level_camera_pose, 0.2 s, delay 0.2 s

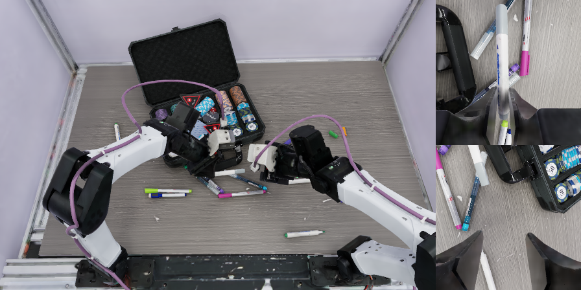R 113 825 420, -64 64 42, 16 -42 89, 50. L -42 870 419, 68 73 -4, 16 -20 -97, 12. Camera 951, -3 86 50, 100 3 0
R528706355436564542516458589050 L490717355568573496516480403012

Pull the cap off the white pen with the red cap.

R518711351430563533500453588052 L493713354570570486501479402000
